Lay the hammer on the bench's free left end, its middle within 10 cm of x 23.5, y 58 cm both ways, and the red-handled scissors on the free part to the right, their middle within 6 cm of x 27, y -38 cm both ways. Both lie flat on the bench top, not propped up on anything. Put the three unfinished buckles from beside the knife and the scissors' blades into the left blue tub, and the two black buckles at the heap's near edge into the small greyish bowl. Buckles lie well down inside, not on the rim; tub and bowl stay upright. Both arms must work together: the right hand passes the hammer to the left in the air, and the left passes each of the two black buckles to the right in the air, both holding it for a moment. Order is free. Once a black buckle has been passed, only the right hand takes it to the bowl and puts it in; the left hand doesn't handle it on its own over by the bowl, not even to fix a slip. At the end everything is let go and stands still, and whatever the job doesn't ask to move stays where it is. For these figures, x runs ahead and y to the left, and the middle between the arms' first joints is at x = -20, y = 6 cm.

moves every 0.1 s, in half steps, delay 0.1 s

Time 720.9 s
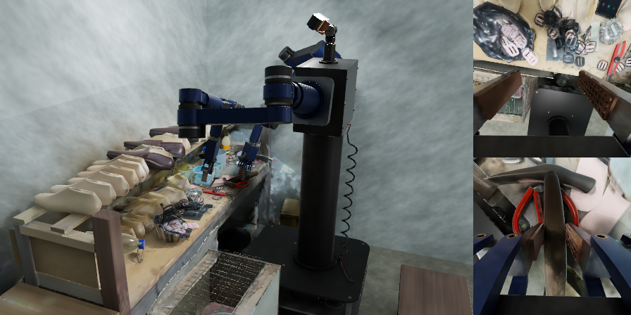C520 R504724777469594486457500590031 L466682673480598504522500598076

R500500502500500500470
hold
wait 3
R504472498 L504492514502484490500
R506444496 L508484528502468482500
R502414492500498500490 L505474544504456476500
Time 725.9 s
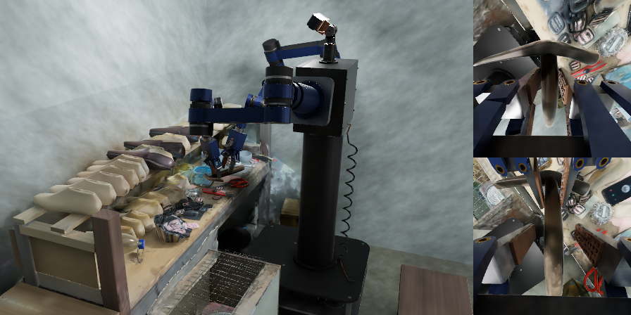C520 R487681709469593480445500584055 L476689700518597513441500581026

R536476595506506490500 L471498436502498502490
R532508615506508486500 L454496407
R526532620508508486500 L446496391502496502490
R522548620508510484500 L440496387502494504490
R520558618508510484500 L442496385500494504490
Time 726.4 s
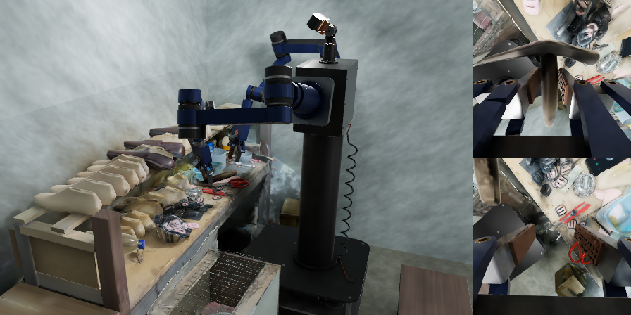C520 R495683735478597487450500587055 L466688679516597515440498580026

R516564616508510484500 L444496387502494502490
R514566614508510484500 L444496387502494502490
R510568608508510484505 L444498385500494502490
R510570604508508484505 L444500387502494502490
R507570560506506490500 L444506389502494504490
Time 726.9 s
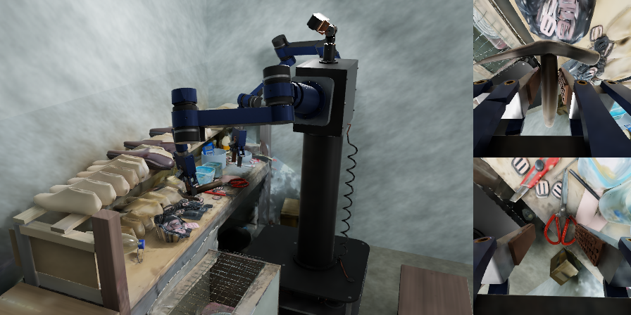C520 R498703769494600497458500591058 L450687646513598518436494577026

R502572518 L442512387502494504490
R502550500 L444520389502494502490
R504526500 L444524389500494502490
R500510498 L444526391500494502490
R500502500 L444528391502492502490
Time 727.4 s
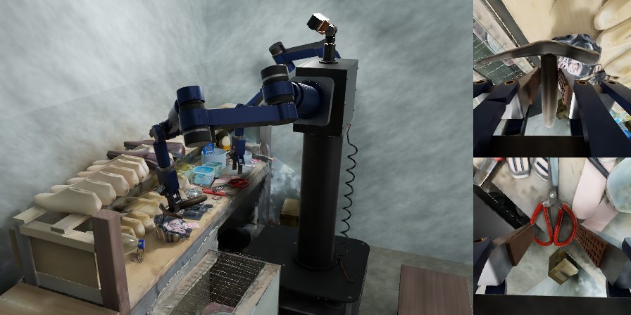C520 R499713771496600499460500592058 L437692620510598520435491575026

R500500500 L444530391502492502490
L444530391500494502490
L446530393500494502490
L446530393502494502490
L446540401502494502490
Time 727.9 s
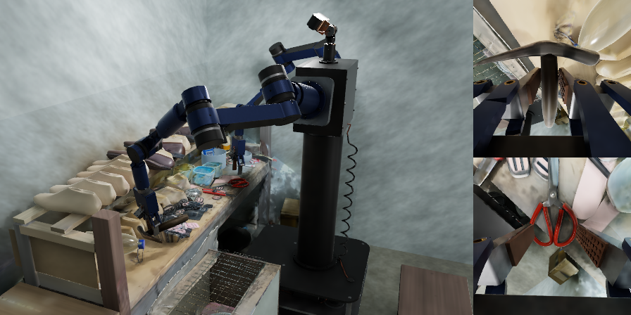C520 R499714771496600499460500591058 L421700591507597522432488572026

L447550409500494502490
L459570441
L468586471
L480582492
L486574498
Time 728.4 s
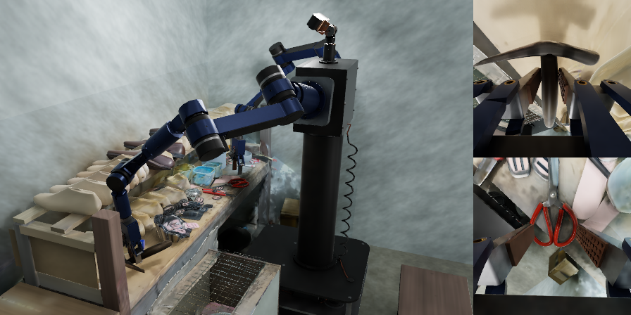C520 R499714771496600499460500591058 L409717574505597523430487570026

L494552500
L502532502
L500514502500500500525
L500504500500498500524
L500500502500500500521
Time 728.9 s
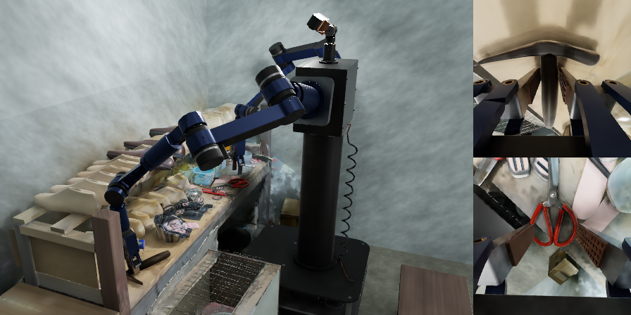C520 R499714771496600499460500591058 L407727573505597523430487570036

L500500500500500500505
hold
hold
R502526498500500500489 L502466500
R502552498500500500489 L502434502
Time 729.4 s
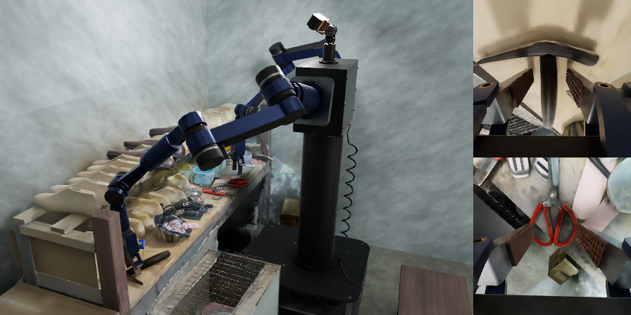C520 R499716772495600499460499592056 L408724573505597523429487570049

R504558496498500500492 L516404502
R502558496 L534386505
R502542498 L534396503
R502526498 L532412505
R500514500 L516452502
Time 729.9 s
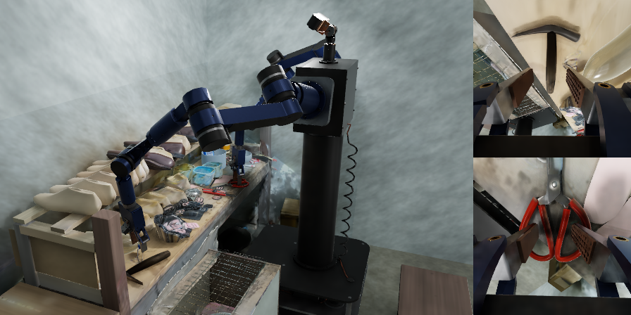C520 R499728771495600498460500592047 L415701575505597523429487570049

R500504498 L500488498
R500500498500500500474
R500500500500500500474
R500500500500500500484
R500500500500500500485
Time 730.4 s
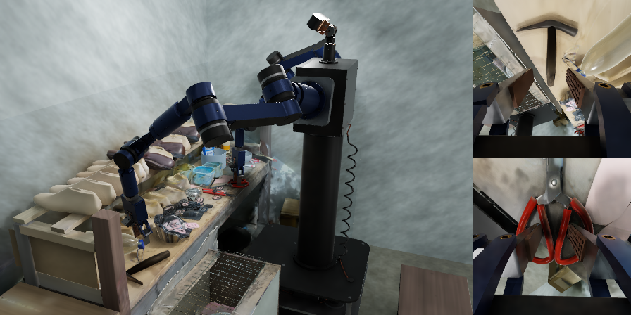C520 R499729771495600498460500591037 L416697576505597523430487570049

R500500500500500500485
R500500500500500500485
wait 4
R506470498 L522494530500508502500
R512442498500502500490 L541490561498518504500
R526412500502520500490 L559486583496524506500
R542390501502536500490 L568484599494528506500
R547414545500542502490 L570484603496530506500
R551446587500544502490 L570484603496530508500
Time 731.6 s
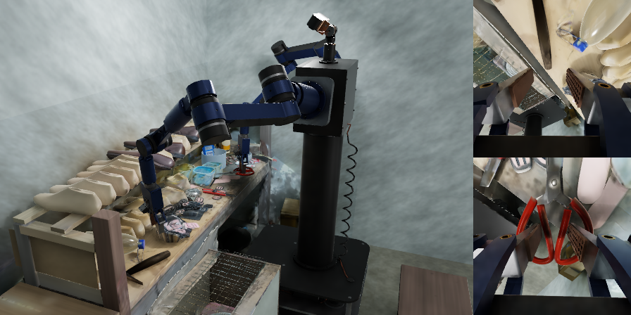C520 R508707772495600499482501598037 L431693597504598518447487584049

R550476613500542500490 L570486605494532508500
R546498623500540500490 L568488609496532506500
R542512623502542498490 L558496615496530506500
R540522619502542498490 L552504619496530506500
R515554582500522500490 L546512623496532506500
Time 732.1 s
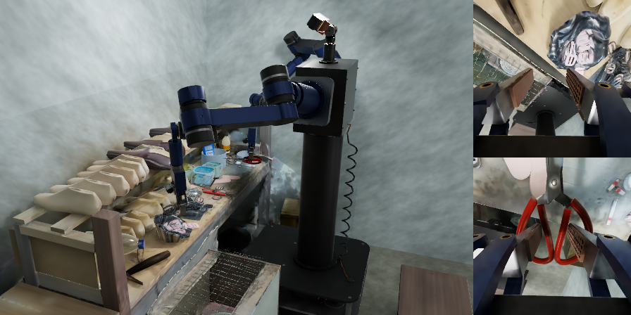C520 R520707803495600501522500598037 L449692627502599512474489596049

R493584548 L540518623496530508500
R488586520 L540520625496530506500
R486580512 L540520625494530506500
R492556504 L536526625494530508500
R500534498 L532532623496532506500
